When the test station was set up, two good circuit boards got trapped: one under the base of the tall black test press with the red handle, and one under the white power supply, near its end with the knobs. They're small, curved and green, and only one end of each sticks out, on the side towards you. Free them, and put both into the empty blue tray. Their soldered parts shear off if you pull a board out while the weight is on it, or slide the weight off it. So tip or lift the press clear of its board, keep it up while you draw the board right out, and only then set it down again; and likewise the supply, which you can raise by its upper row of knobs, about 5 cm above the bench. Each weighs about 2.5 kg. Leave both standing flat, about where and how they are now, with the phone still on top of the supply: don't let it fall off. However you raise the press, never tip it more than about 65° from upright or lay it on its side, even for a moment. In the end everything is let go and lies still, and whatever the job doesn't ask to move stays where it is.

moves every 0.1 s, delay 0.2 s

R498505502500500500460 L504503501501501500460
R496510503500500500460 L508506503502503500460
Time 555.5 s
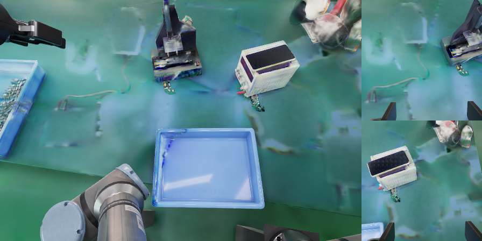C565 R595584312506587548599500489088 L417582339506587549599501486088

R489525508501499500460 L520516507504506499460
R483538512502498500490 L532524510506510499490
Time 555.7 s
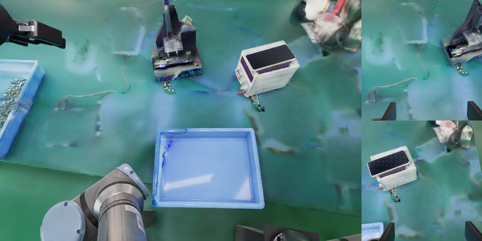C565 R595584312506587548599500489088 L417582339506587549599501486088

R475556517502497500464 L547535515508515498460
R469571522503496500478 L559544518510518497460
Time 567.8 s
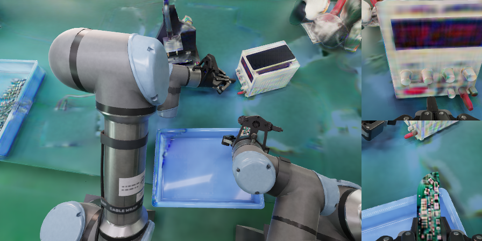C565 R539668308517585550595499469032 L540681376588545517519500402001

R472498465504513499490 L486500498
R483499478502508500490 L492501499
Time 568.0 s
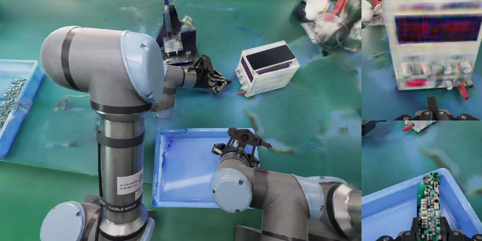C565 R531668299524584550591499458032 L535681375588545517519500402001

R490499487501505500490 L495501500
R495499493 L497501500
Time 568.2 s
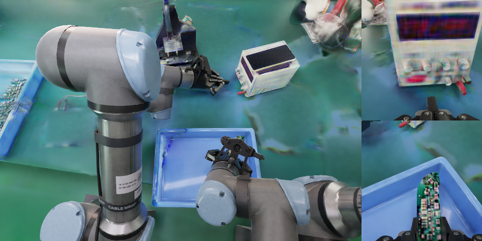C565 R527668294527583549588499453032 L533681375588545517519500402001

R497499496 L498501500
R498499498
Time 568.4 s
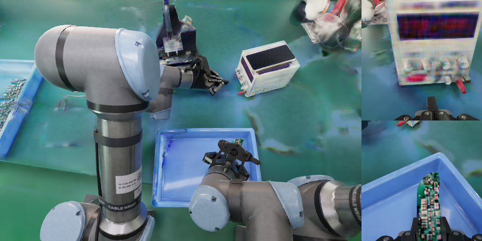C565 R526668292528582549587500450032 L533681375588545517519500402001

hold
hold
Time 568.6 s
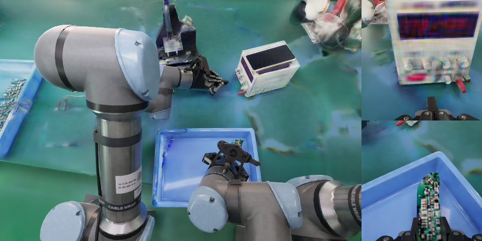C565 R525668292529582549587500450032 L532681375588545517519500402001

hold
hold
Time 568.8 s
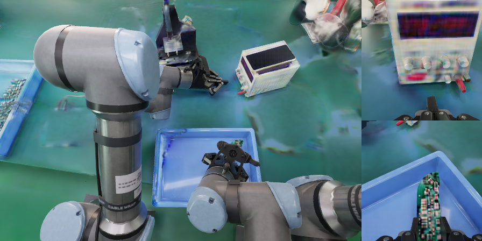C565 R525668292529582549586500450032 L532681375588545517519500402001

hold
R499507499
R498513498
R496529495
R495543492
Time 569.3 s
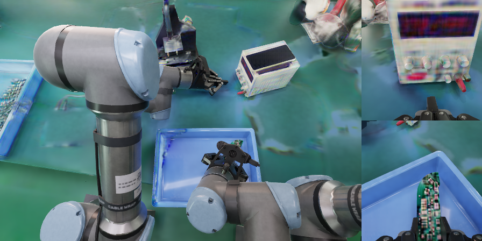C565 R525668292529582549586500450032 L532681375588545517519500402001

R495547492
R496546493
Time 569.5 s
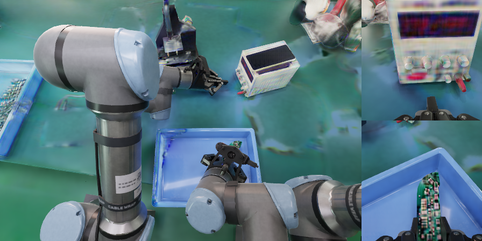C565 R524671291529582549586500450032 L532681375588545517519500402001

R497539495
R499532497
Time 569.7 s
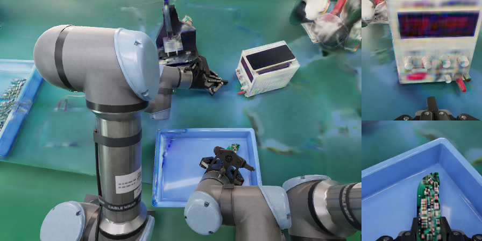C565 R523676290529582549586500450032 L532681375588545517519500402001

R500522498500500500514
R501514499500500500512
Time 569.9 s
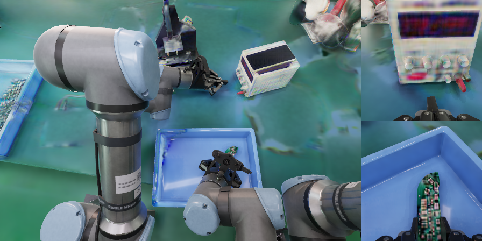C565 R523681289529582549586500450032 L532681375588545517519500402001

R501507499500500500512
R501504500500500500512
